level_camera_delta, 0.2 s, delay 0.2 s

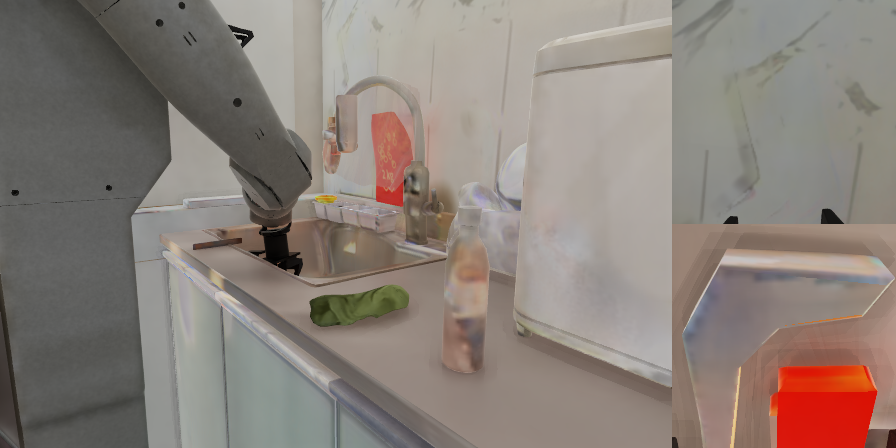R -134 376 1106, 10 99 -6, 48 0 88, 74. L -216 -237 1193, 75 -35 57, 58 -10 -81, 30. Camera 1002, 0 18 98, 100 0 0

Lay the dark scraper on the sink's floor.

R497456498503496504501 L500500500500500500501
